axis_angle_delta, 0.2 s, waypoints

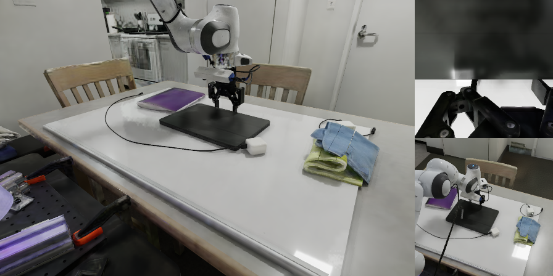R 720 -13 8, 7 1 -100, 1 100 1, 78. Camera 43 -451 312, 70 55 -46, 61 -79 -1

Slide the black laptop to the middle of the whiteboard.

position: -3.1 0.6 0.2; rotation: -0.13 0.34 0.93 2.8; gripper: 7.8
